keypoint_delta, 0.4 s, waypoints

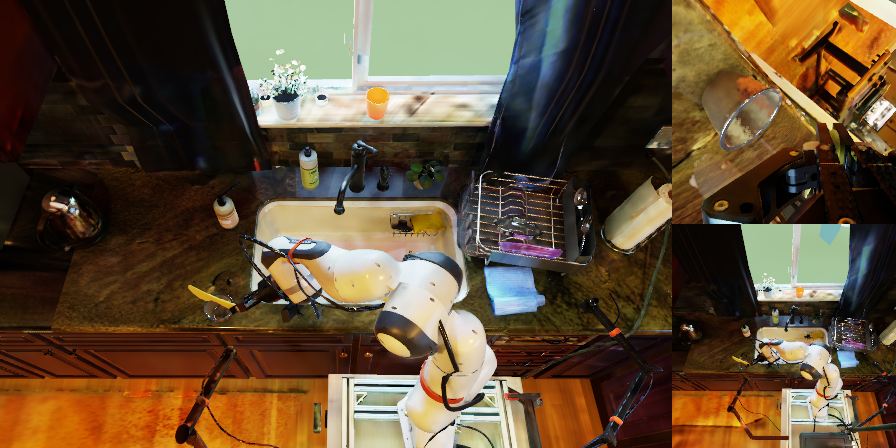R -301 1310 469, -82 52 -25, -25 -71 -66, 8. Camera 1456, -1 87 50, 100 1 0

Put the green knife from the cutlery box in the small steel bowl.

R495527503498494495502505506
